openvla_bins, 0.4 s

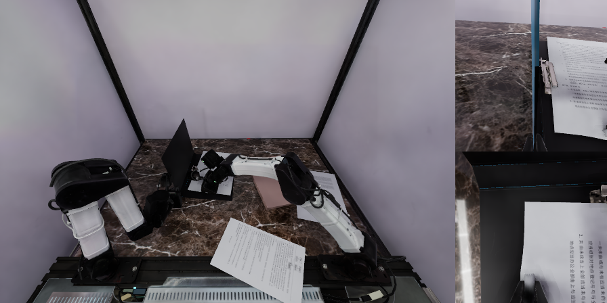R -114 183 801, -53 58 62, 15 -66 74, 8. L -230 169 753, 10 -38 92, 99 -2 -12, 1. Camera 675, -1 -76 -65

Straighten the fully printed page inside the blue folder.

128 133 123 127 125 124 0 128 128 128 128 128 128 0
